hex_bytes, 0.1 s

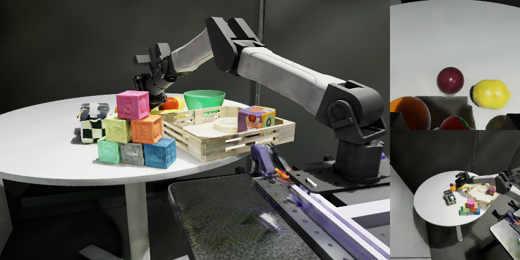R -171 238 1015, -56 50 66, 76 1 64, 37. Camera 278, 0 29 96, 100 0 0

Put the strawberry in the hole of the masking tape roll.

8BD8207A17F984D7F2FFF
